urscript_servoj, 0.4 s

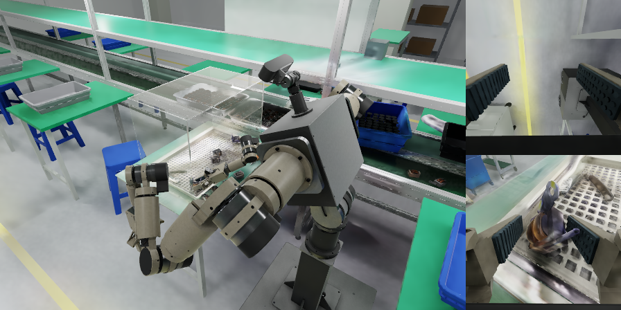R joints -35 111 44 -64 -18 45 29, 499 68 39, 72 41 -56, 49 -87 -1, 51. L joints -148 -72 118 -118 -39 133 -47, 371 455 91, -2 1 -100, 1 -100 -1, 75. Camera -255 806 923, 48 -67 -56, -81 -59 0
servoj([-0.6158, 1.9366, 0.7736, -1.1147, -0.3180, 0.7787, 0.5090]) # right
rq_move(84) # right
servoj([-2.5781, -1.2629, 2.0524, -2.0631, -0.6802, 2.3206, -0.8214]) # left
rq_move(1) # left

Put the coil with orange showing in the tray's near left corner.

servoj([-0.6217, 1.8831, 0.7001, -1.3816, -0.2619, 1.0068, 0.4954]) # right
rq_move(76) # right
